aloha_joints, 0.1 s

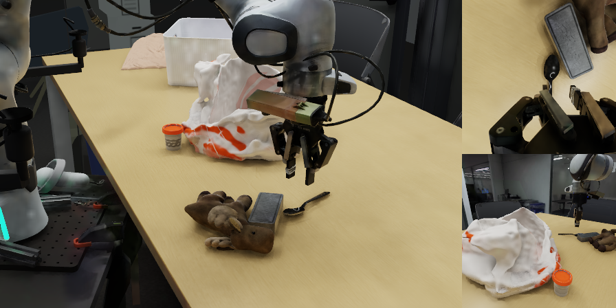R joints 2 16 -3 -119 0 135 -52, 580 -17 77, -1 -1 -100, -77 63 0, 41. Camera 471 -1087 591, -2 92 -40, 100 2 0
[0.030, 0.272, -0.058, -2.078, 0.000, 2.355, -0.911, 0.47]

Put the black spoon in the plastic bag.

[0.026, 0.316, -0.046, -2.038, 0.011, 2.367, -0.954, 0.47]
